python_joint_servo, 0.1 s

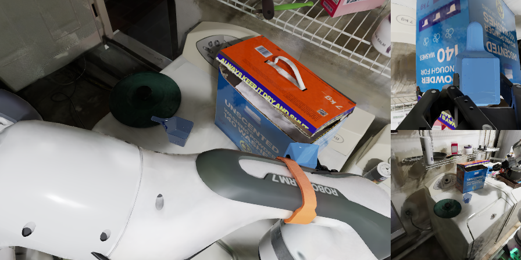R joints -32 13 -18 -111 71 103 -120, 556 -310 228, 70 56 -45, -62 79 2, 56. Camera 195 -335 801, 39 36 -85, 68 -73 0
arm.servo_j([-0.566, 0.223, -0.316, -1.935, 1.238, 1.804, -2.092])
arm.gripper.move(0.056)

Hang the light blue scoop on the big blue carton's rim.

arm.servo_j([-0.567, 0.255, -0.305, -1.907, 1.254, 1.811, -2.107])
arm.gripper.move(0.015)
